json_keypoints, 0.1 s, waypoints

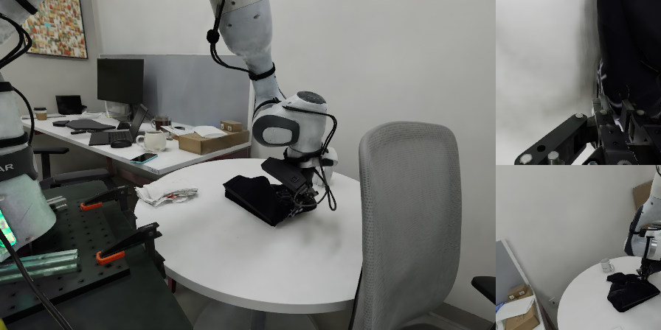R 647 -96 44, 22 18 -96, -1 98 18, 11. Camera 85 -523 399, 61 72 -33, 78 -63 6
{"arm": {"points": [620.9, -117.3, 159.5, 647.0, -110.6, 41.6, 646.8, -80.6, 47.2]}}

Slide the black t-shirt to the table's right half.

{"arm": {"points": [585.2, -175.8, 170.6, 613.7, -194.5, 55.1, 613.9, -174.5, 53.7]}}
